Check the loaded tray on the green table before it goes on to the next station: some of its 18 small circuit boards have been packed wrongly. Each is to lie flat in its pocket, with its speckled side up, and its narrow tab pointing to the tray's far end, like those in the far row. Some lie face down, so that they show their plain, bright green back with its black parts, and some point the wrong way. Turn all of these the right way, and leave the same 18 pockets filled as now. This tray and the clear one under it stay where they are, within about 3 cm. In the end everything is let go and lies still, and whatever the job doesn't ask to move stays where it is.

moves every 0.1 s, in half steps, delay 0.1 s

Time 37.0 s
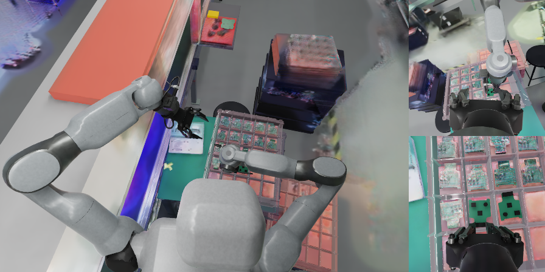C561 R535798366507598520596499474025e611698322 L503702369566575503469530410073e399633300

R499502499500500500476
R499502499499500501476
hold
hold
hold
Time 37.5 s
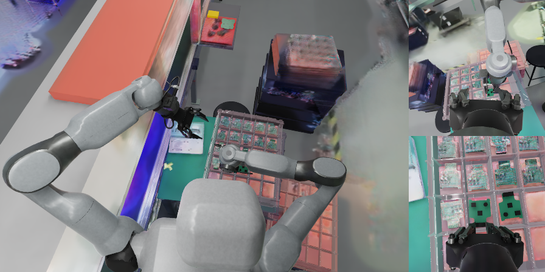C561 R535798366506598520596499474025e611699322 L503702369566575503469530410073e399633300

hold
R501488499 L504504498
R501474499 L508508500
R500456503 L518520501
R499446507 L527530500
R500432508513482506490 L531536498
R503420511522464515490 L533538500
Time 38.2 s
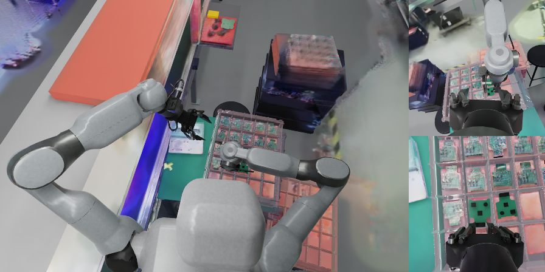C561 R535791365505598520597500476025e614697318 L506706369566575503470530410073e401633303

R509414511538442524490 L534538498
R515412513550426529490 L532538497
R528416501555424526490 L532536497
R537418507558430523490 L533536500
R537422504560432517490 L534536498
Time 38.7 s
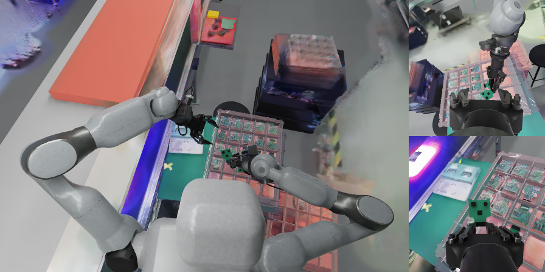C561 R534771369465581546590517540025e634697285 L514715370566575503470530410073e406634309

R538420502564426512490e520520326 L534538498
R540416498568422508490e509514359 L532538497
R547416496571418502490e502508397 L531538498e534498520
R545426492569424495490e500504435 L528532499e531496517
R541438494562434491490e500502473 L524532500
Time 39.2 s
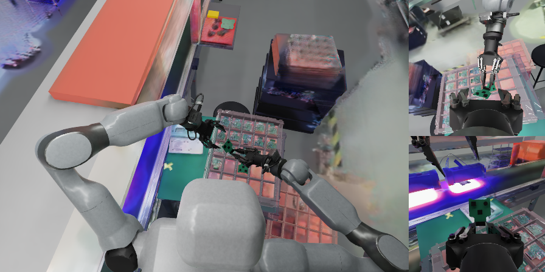C561 R535750372429550550554494584025e638701258 L522724370566575503469530410073e412634314

R530466506536466493490 L516522501
R506474511522484496490 L511514499
R494486503511490499490 L507504501
R497494503 L506502500
R497496503
